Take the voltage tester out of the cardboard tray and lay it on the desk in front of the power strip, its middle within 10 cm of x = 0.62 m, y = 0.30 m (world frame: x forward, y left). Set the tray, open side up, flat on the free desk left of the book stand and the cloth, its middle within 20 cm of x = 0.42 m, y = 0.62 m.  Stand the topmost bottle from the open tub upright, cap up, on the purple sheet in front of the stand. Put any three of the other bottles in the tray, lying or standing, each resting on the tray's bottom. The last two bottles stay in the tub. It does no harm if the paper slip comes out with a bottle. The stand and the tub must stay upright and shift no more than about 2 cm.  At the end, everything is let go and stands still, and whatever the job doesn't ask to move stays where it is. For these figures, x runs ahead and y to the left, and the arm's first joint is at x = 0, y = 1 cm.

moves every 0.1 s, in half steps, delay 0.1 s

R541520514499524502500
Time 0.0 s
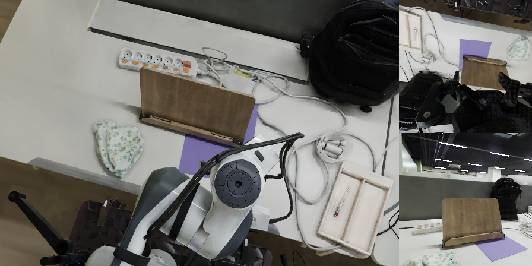C574 R525718289507597525401503513088e455668172

R582540528497548505500
R620560540494568508500
R643574547492578508500
R652576551489582511460
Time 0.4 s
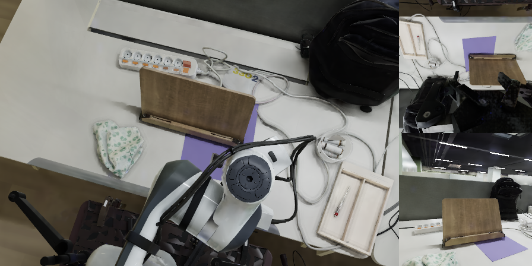C574 R534723292509597524406501533088e456663179

R658570555489584511460
R658566557490584511460
R659564559490584511460
R659566561490584511467
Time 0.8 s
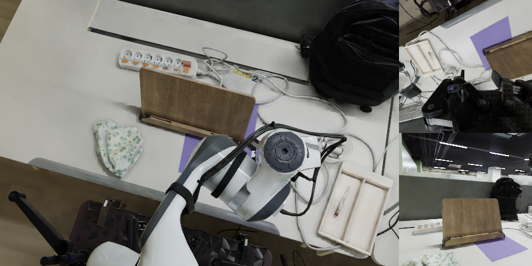C574 R554734298513598516426499568060e464652201

R659568561492586510477
R660574563492584510488
R662582565492582508500
R660590563492578508500
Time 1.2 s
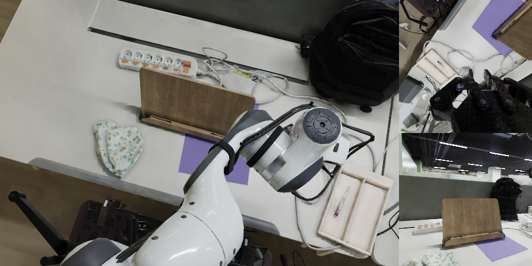C574 R574745304512599508460498592032e477649225

R658598564492576508500
R653606563491572506500
R649612562491566506500
R643618561491562505500
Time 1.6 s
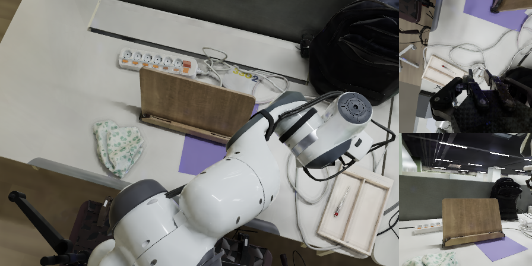C574 R594760312510600501495500600033e493656248

R638620559491558506500
R629622557489554507500
R624622554489552507500
R605618551489542507500
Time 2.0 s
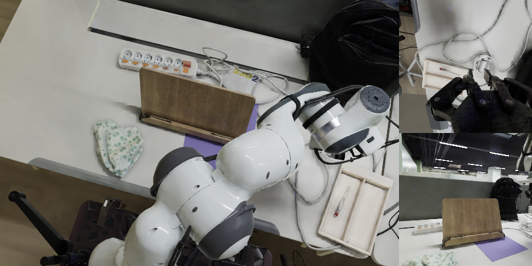C574 R611778318507600495523504597033e508672265

R585616548491532505500
R560606540491522505500
R541596537493514504500
R524560529495510505500
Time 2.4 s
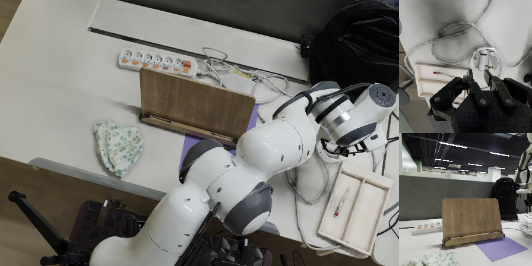C574 R622796322504599489536509593033e519690275

R516528523499506504500
R510502516501506504500
R507490511503506503500
R502488508503506505500
